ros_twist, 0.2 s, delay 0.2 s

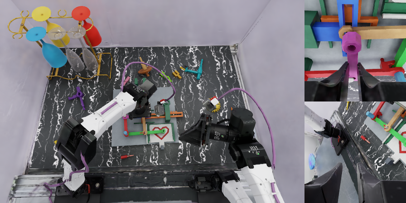R 177 -129 234, 26 93 -27, 52 -37 -77, 24. L 307 69 63, -1 -5 -100, -100 -8 2, 14. Camera 73 -3 839, 37 -2 -93, -2 -100 1

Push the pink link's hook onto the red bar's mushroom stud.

right_twist: {linear: {x: 0.000, y: 0.000, z: 0.000}, angular: {x: 0.00, y: 0.00, z: 0.00}}
right_gripper: {position: 0.024}
left_twist: {linear: {x: 0.012, y: -0.001, z: 0.004}, angular: {x: -0.01, y: -0.04, z: 0.00}}
left_gripper: {position: 0.000}
